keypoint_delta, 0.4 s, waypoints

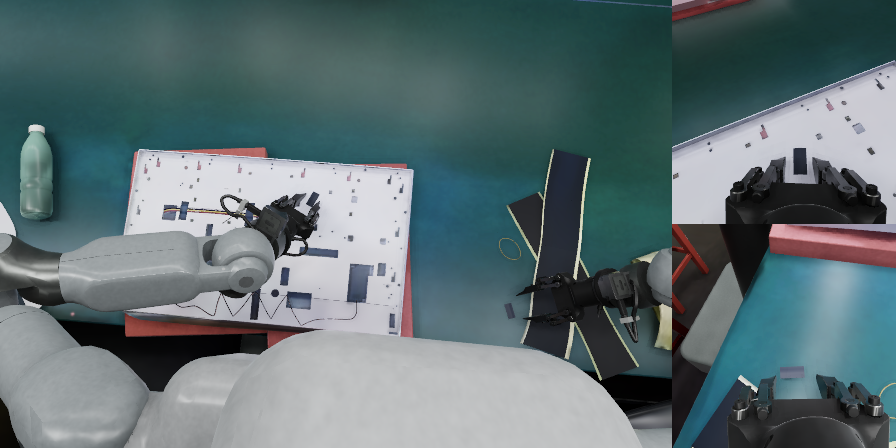R 384 1036 68, -51 86 -11, -22 0 98, 48. L -52 984 276, 32 75 58, 86 3 -51, 32. Camera 1073, 0 97 22, 100 0 0

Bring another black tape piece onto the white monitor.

R500500500501500496499500505 L501502499472499517527501484
